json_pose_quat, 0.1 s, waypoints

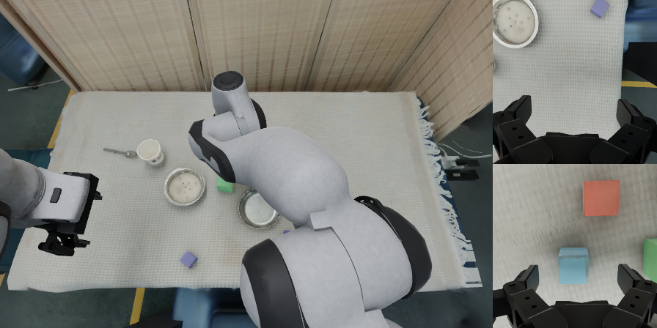R 649 -2 65, 1 0 -100, -98 19 -1, 79. L 332 256 319, 2 -1 -100, -100 -2 -2, 85. Camera 240 -74 858, 40 3 -91, 7 -100 0
{"right": {"position": [0.649, -0.002, 0.065], "rotation": [0.002, -0.637, 0.770, -0.003], "gripper": 0.079}, "left": {"position": [0.332, 0.256, 0.319], "rotation": [0.002, -0.715, 0.699, -0.012], "gripper": 0.085}}

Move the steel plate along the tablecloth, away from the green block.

{"right": {"position": [0.600, -0.043, 0.093], "rotation": [0.001, -0.638, 0.770, 0.000], "gripper": 0.060}}
